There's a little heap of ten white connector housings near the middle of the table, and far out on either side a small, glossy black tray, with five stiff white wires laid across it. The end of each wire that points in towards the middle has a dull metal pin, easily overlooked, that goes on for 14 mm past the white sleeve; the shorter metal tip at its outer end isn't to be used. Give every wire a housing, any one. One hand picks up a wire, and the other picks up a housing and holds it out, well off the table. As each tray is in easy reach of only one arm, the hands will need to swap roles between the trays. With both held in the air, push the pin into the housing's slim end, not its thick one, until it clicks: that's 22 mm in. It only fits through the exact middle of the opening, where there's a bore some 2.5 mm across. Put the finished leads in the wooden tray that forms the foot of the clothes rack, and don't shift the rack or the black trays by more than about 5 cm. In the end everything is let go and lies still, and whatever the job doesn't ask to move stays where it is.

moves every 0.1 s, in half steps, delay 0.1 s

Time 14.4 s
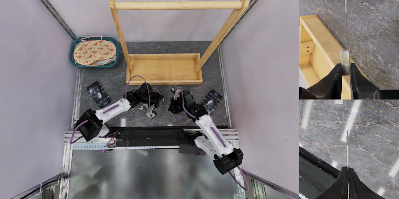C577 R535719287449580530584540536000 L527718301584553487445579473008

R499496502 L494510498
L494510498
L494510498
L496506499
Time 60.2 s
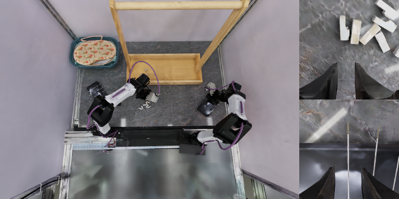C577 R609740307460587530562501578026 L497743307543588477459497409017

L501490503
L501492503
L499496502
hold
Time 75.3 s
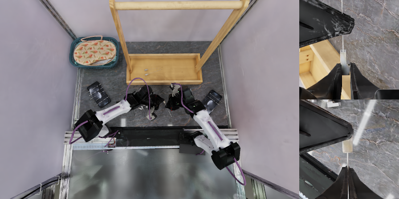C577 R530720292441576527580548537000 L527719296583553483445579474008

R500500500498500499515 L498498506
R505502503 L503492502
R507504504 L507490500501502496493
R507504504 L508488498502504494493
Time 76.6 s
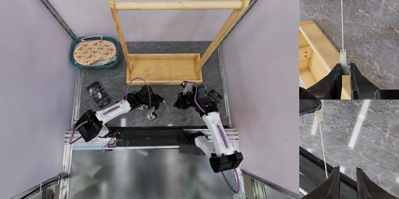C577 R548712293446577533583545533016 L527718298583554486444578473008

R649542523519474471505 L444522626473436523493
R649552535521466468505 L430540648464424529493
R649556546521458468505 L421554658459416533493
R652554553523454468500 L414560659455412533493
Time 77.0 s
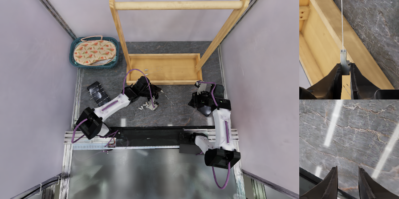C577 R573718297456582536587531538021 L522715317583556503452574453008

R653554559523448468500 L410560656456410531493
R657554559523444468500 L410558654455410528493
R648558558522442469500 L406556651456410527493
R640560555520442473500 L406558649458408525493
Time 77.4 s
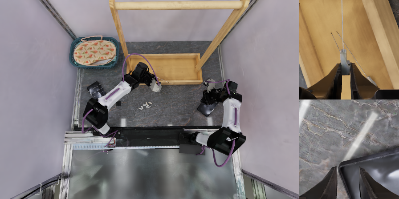C577 R594726303460585534583518552022 L514718340574564522468562428008

R606560543517450478505 L405564636459414523493
R578556534515458484505 L408572624463418521493
R540544519511470490500 L418594590466432519493
R520532513509480494500 L430610564470444516493
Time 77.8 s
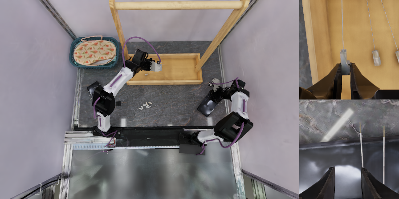C577 R613737310461587532570505571026 L504722368556572540500549413008

R511516509506490494500 L447622527476462515493
R506510506504494498500 L462620511484474514493
R502510501 L473600501491484511493
R499510497 L477586502496488507493
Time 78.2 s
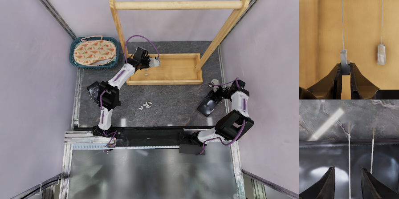C577 R615739312462587533566500575026 L498735374546579541512540409008

R498510496 L478574500496490507493
R498510496 L479564499496490507493
R498510496 L478554497495492508493
R498508496 L478548497495492508493
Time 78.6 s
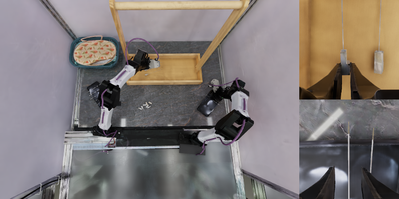C577 R615739312462587532565500576026 L498740374546578542514540410008

R498504496 L477546495495492508493
L477546495493492510493
L476548494493492510493
L475548491493492510493
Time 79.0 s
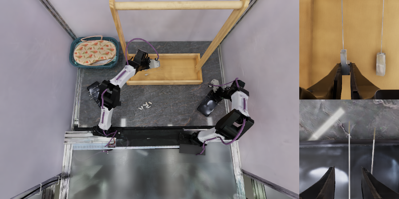C577 R615740312462587532565501576026 L499740375547577543514541410008

L478544490492494509493
L483530494494494506493
L490510501
L494498501
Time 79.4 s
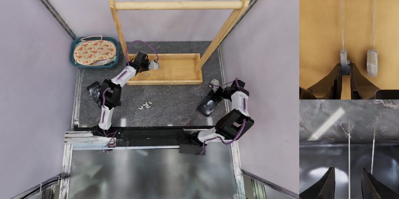C577 R615740312462587532565501576026 L496747374542581541515539409008

L497496501
L497496501
L497496501
L497496501
L497496501
L497496501
L497496501
L497496501
L497496501
L497496501502500501514
L497496501502500501514
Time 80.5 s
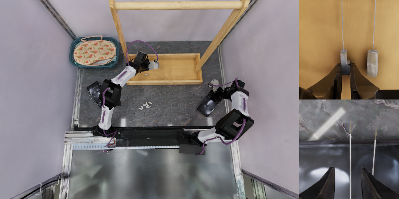C577 R615740312461587532565501576026 L496747374542581541516538409008

L498496499500500500512
L499502490
L499502490
L499502490
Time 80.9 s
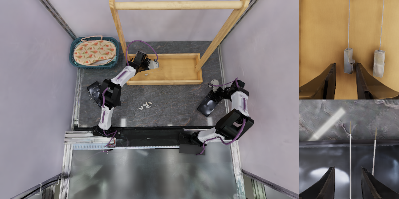C577 R615740312461587532565501576026 L496746375542580543517540410021

L499502490
L501486491499502502500
L501472491503502499500
L503430492509504497508
L507390497517504492508
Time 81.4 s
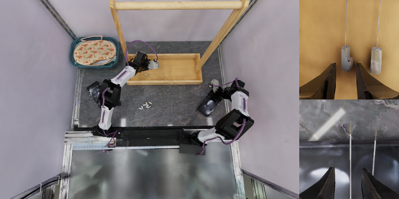C577 R615740312461586532565501576026 L495746374542581542516539409022

L514356483520516494511
L521336468521528497506
L523358417508550510505
L526392376493568522500
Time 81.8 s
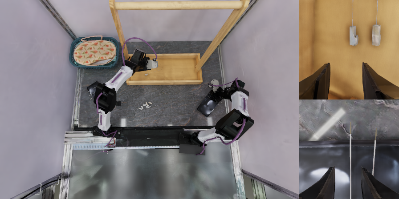C577 R615740312461586532565501576026 L493731370543580543512542410034

L531426339480584527500
L539444315471596529500
L538466310468602524500
L532482311465604518500
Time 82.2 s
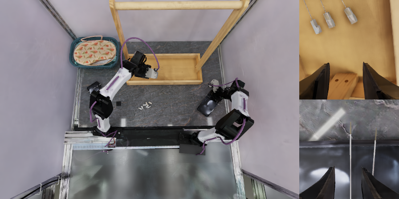C577 R615740312461586532565501576026 L493722348540590518475530408034

L529516319462604511490
L529544323458602506490
L528570332458596502487
L527582341457588496494
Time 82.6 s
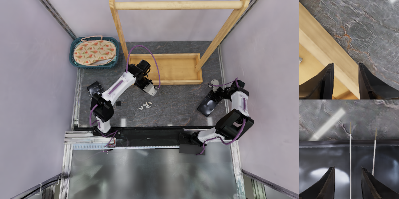C577 R615740312461586532565501576026 L495726322530594483434508425024

L528580380465570492494
L531574413472554489500
L529562448480534490500
L528550468487522491500
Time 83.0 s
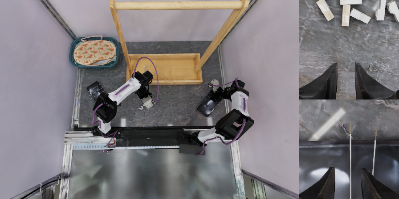C577 R615740312461586532565501576026 L495736306521590462415497447018

L531530482492514490500
L532518487493510488500
L530514486492508490500
L529514485493506493500
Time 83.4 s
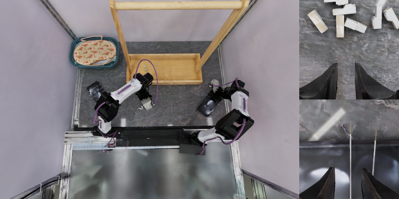C577 R615740312461586532565501576026 L495740304519589458412497453018

L526514486493506493500
L526514486493506493500
L523512486493506496500
L517508492495504497500
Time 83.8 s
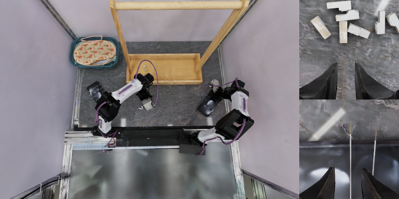C577 R615740312461586532565501576026 L496742303520588456411497455018

L510500499
L507494504
L505490508
L503492509
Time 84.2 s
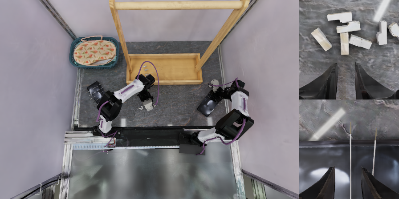C577 R615740312461586532565501576026 L498743301519586453410497456018

L502492508
L499494504
L498498503
hold
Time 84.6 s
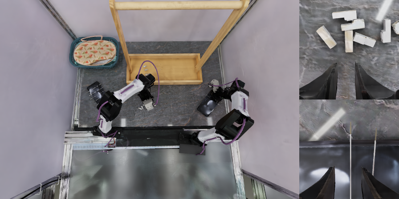C577 R615740312461586532565501576026 L499742302520587454410498456018

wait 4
R499504502 L497502498
R499506502 L498506496
R498514503 L497512493
R497520505 L495520492
R500520507 L494524491
R501520510 L493526488
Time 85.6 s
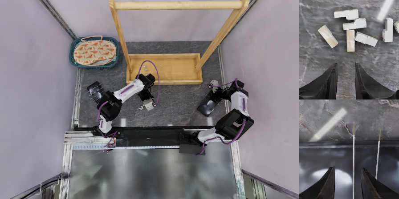C577 R614742311461587531565502576026 L499743302521587455410499456018

R503516509 L495520490
R502516508 L495516492
R501514506 L495514492
R501514506 L494512491
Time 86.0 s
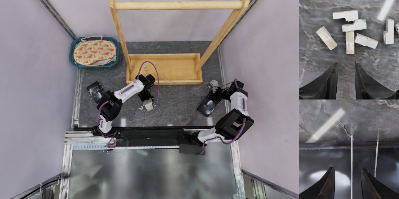C577 R615742311461586532565501576026 L499744302521587455410499456018

R499514504 L493512488
R499514504 L494510491
R499512504 L497506493
R499512502
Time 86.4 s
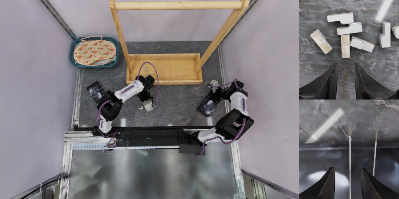C577 R615742312462586533565500576026 L498746301520587454410498456018

R497510501
R499504502
hold
hold
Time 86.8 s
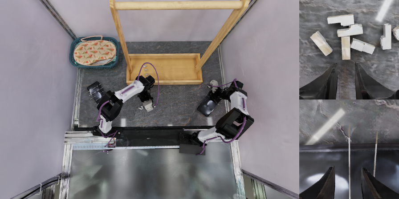C577 R615744312461586532566501575026 L498746301520587454410498456018

hold
R499502502 L499500502
R500504500 L499504502
R500508500 L499508502
R500512500 L499510502
R501514498 L499512502
R499516497 L501514503
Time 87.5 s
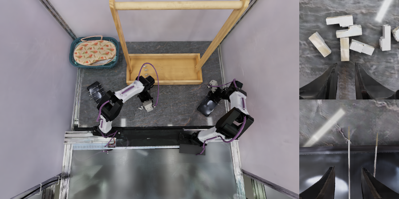C577 R615745312461586532565501576026 L498747301520587454410498456018

R500514500 L503514499
R500512500 L505512496
R502508501 L507510490
R500506500 L509508487
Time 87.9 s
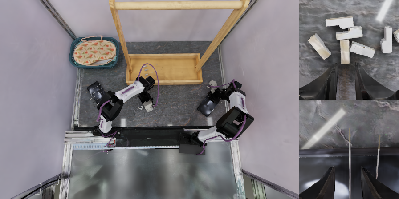C577 R615747312461586532565501576026 L498748300520587455410498456018

L508506488
L507504493
L504502498
hold
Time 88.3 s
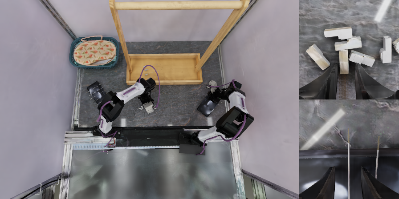C577 R615747312461586532565501576026 L499749298519587454410497456018

hold
hold
hold
hold
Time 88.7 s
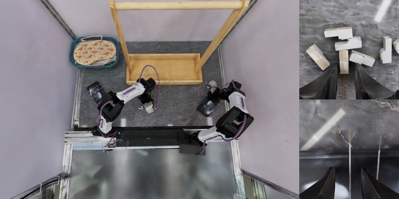C577 R615747312461586532565501576026 L499749298520587454410497456018

hold
hold
R501500498500500500473 L503502499501500498483
R501500498500500500473 L503502499501500498483
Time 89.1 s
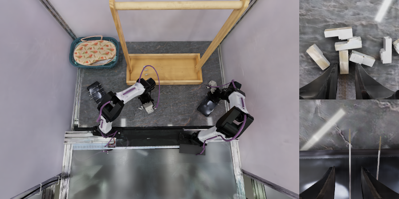C577 R615747312461586532565501576021 L499749298520587455410498456014

R501500498500500500484 L499502497500500500491
L497500498499500502493
L497500498499500502493
L497500498499500502493
R503488502502500497500 L500492500500500500493
R505478503506500494500 L501482503502500497493
R503452507513502492500 L508458505510500488493
R501424510520504487500 L517434511517498478493
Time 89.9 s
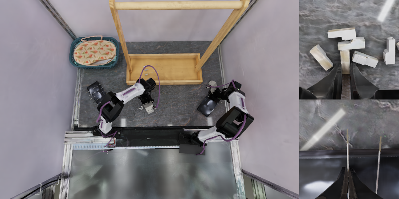C577 R615747312461586532565501576000 L499749298521587455410499456008

R475402503522512488500 L544402521529496455493
R452394497520520491500 L569382530540494435493
R404414478508530505500 L598378533545496412493
R374436463499540521500 L619382537548498397493
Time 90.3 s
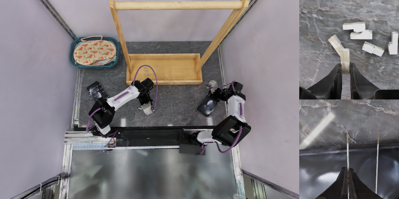C577 R612738311466585540568493573000 L501740299532588464412515456008

R353454447489544531500 L629394533543502397493
R346458443484548535500 L631398533543506401493
R344456446482546538500 L615408525535506420493
R342456445478544541500 L596414514530506436493
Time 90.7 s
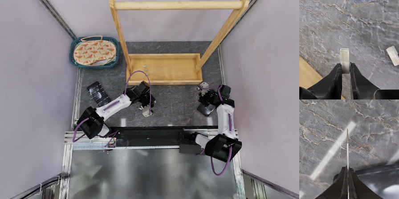C577 R586729302462583541578505562000 L515729300568571481428559463008

R343458444474540540500 L569422511521504454493
R342460443470536543500 L549432508516502465493
R343464444467530540500 L536442511512500474493
R350464448464528536500 L524454511510500480493
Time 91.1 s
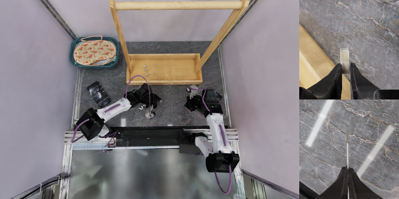C577 R560724292451580536581527552000 L523724299579560484439573469008

R369468470470524531500 L518460512508500484493
R388470492478522524500 L516462513507500485493
R419476519489522517500 L514464511506500487493
R440480537496520509500 L514464511506500487493
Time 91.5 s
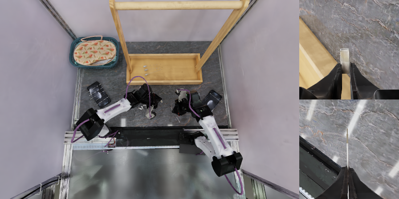C577 R541722284442578524578545542000 L524724299580558485440574470008

R460476548506516506500 L512466510506500487493
R472470551514514504500 L511472509505500492493
R481468547517510504500 L506480509503500495493
R487468542518508502500 L505490508
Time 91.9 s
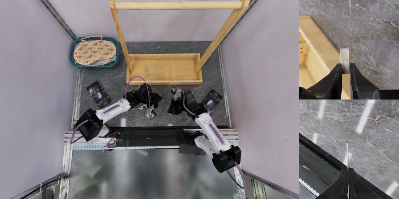C577 R534723284441578521579551533000 L525720300583555486444578471008

R490470537518506502500 L503494507
R492472535518504502500 L503494507
R493472533517504504500 L504494505
R493472533515504503500 L502498504
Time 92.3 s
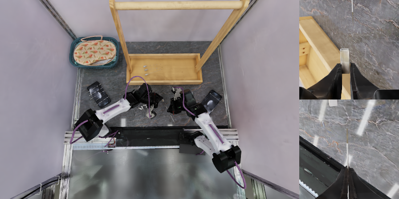C577 R533723285442578522580550533000 L526719300583554486444578472008

R493474529515502503500
R496482521511502502500 L497506501
R499492509 L498508499
L498508499
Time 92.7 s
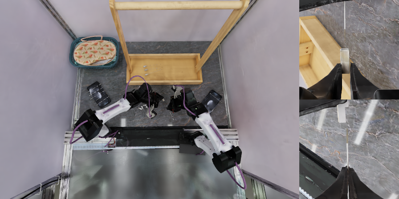C577 R532720289441576527580549535000 L526718300583553486445579472008

L498508499
L498508499
L498506499
L498506499
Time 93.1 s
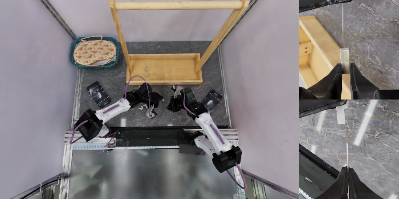C577 R532720289441576528580549535000 L526718300583554486445579472008

L499506502
L499504502
hold
R496500495500498500500 L498504499
R491502492500496500500 L497504498499500502493
R491502492 L497504501
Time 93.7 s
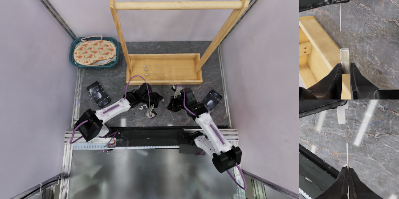C577 R532719289441576528580549535000 L526719300583554486444578472008

R494502494 L498502499
hold
hold
hold
